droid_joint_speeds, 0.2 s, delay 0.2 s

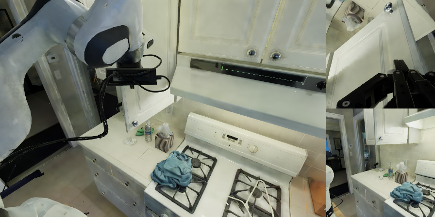R joints 11 -31 -24 -91 13 85 -43, 395 -86 708, 43 34 -83, -59 81 2, 0. Camera -42 -447 956, 75 39 -54, 46 -89 0

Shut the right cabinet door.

[0.00, 0.04, -0.02, -0.02, 0.01, 0.05, -0.05, 1.00]
